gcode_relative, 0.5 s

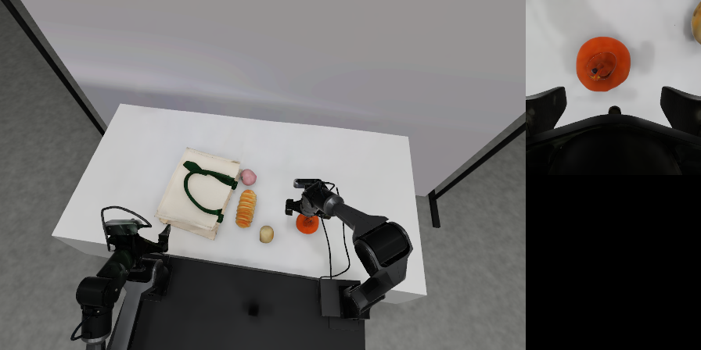R 268 -154 132, 16 -3 -99, 1 100 -3, 99. L 106 305 291, 84 -5 -54, 5 100 -1, 99. Camera -138 -23 1086, 49 3 -87, 11 -99 2

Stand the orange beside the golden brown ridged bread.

T1 G91 G1 X-1.6 Y-11.3 Z-11.3 A0.2 B1.1 C0.3 S99.4
